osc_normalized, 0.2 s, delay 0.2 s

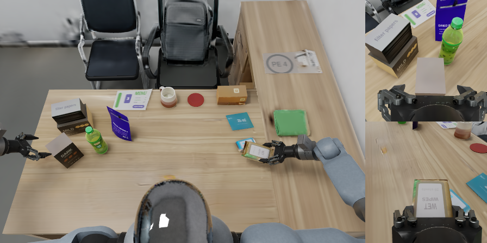R 427 -358 87, 24 70 -67, 95 -33 0, 68. L 422 568 197, 38 -38 -84, -71 -71 0, 103. Camera -41 -21 1197, 50 1 -87, 0 -100 -1

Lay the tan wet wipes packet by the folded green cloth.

[-0.013, -0.269, -0.114, 0.001, -0.010, -0.094, 0.47, 0.000, 0.000, 0.000, 0.000, 0.000, 0.000, -0.99]
